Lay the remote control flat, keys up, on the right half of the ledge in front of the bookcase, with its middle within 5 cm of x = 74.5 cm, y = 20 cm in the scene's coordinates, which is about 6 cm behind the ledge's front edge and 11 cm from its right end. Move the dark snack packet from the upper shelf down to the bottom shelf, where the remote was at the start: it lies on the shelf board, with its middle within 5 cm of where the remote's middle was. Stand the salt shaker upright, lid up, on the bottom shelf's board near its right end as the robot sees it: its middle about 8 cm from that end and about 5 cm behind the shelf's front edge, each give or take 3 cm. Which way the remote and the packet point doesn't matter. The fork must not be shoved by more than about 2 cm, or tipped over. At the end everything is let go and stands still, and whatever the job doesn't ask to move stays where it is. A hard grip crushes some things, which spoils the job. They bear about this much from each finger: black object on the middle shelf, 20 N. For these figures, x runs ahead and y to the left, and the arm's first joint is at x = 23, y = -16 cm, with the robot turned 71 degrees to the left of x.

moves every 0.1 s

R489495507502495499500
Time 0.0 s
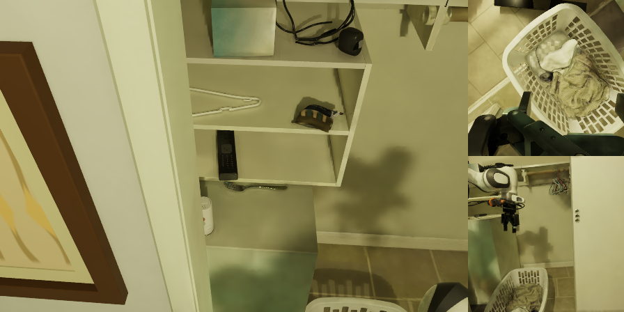C543 R602732323486599492426494567088e531645241

R478489514503489497500
R467484521505484496500
R460479524507481495500
R462479521507482495500
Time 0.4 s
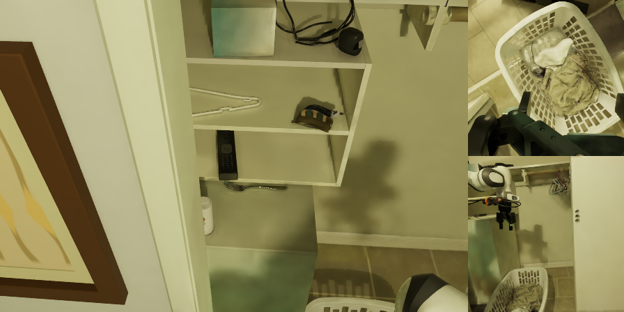C543 R594728329490599493417496556088e530646239

R462480520508482496500
R462481520509481496500
R465484518508483497500
R464485519509482497500
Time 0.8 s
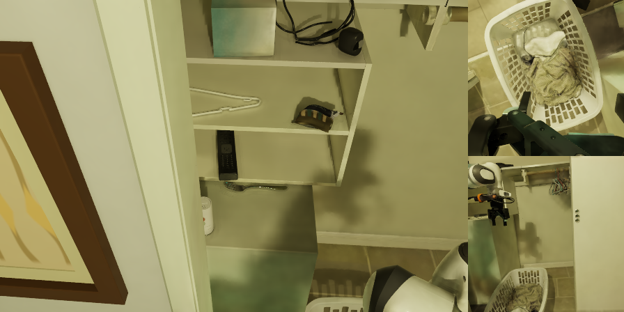C543 R583723336495600498409496541088e527647234

R462485521509481497500
R465487519509482498500
R464486520510482498500
R463485521510481498500
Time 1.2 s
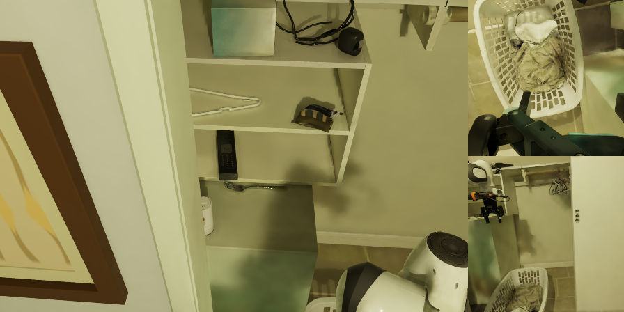C543 R573718342497600504403496524088e526648230

R466486520510483498500
R464485521510482499500
R463484522510481499500
R467485521509483500500
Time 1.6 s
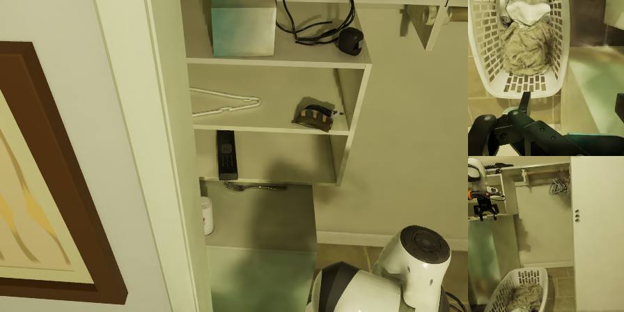C543 R563714349497599511400496507088e526649227

R465484522510482500500
R464482525511481500500
R466483523510483500500
R465482524510482501500
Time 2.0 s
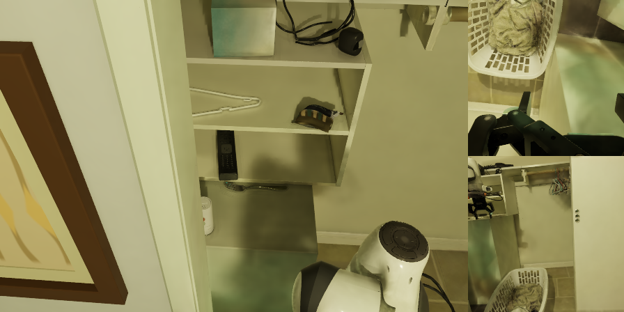C543 R553711355495598519401497490088e528650226

R463481525511482502500
R467482524510483502500
R465483526510482502500
R463483528510481503500
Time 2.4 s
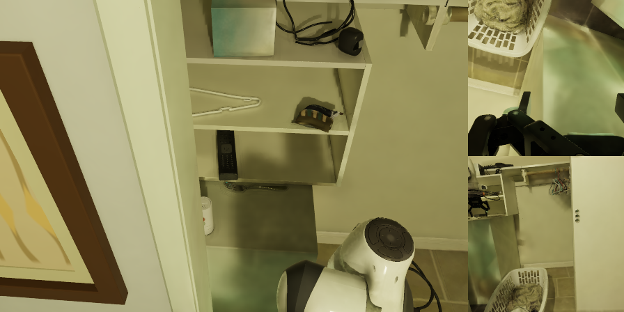C543 R543707361490596527404497473088e530650225

R466485527509483503500
R465485529510483504500
R464485530511482504500
R468486528510484504500
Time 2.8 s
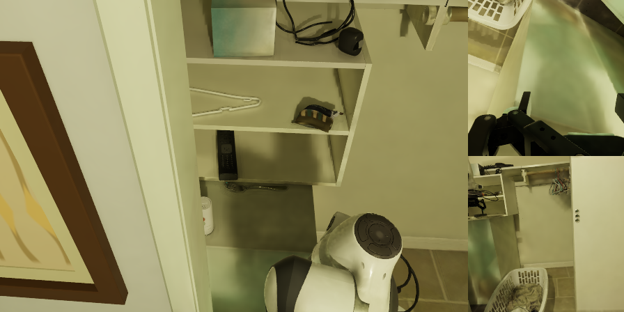C543 R533703368482593533409498458088e532649226

R466486529510483505500
R464485530511482506500
R469487528509484506500
R467487529510483507500
